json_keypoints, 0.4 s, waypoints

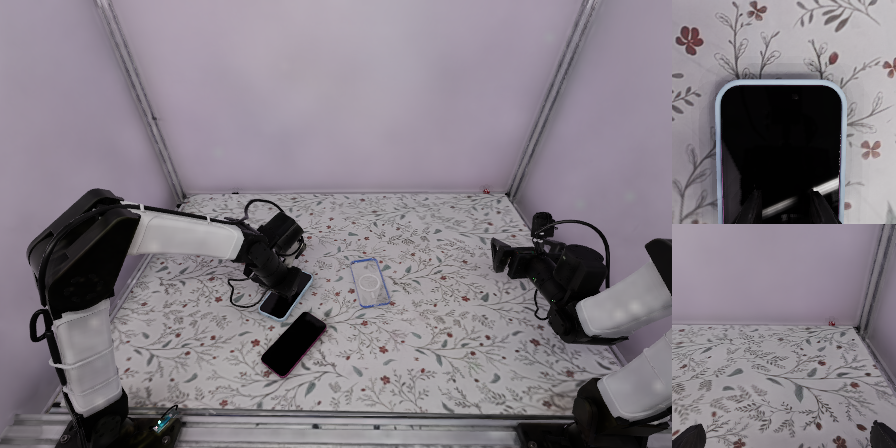R 375 -395 131, 99 7 -12, 7 -100 -1, 94. L 322 141 25, 32 -17 -93, -43 -90 1, 31. Camera -175 4 651, 76 2 -65, 2 -100 -2
{"right": {"points": [255.9, -403.7, 146.3, 370.5, -337.8, 132.2, 378.8, -451.9, 130.8]}, "left": {"points": [284.2, 161.2, 137.5, 311.4, 118.3, 25.9, 333.2, 164.2, 25.1]}}

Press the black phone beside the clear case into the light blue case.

{"right": {"points": [255.9, -403.6, 146.4, 370.5, -337.8, 132.3, 378.8, -451.8, 131.0]}, "left": {"points": [283.2, 164.0, 149.3, 307.3, 123.6, 36.0, 328.8, 168.9, 35.5]}}
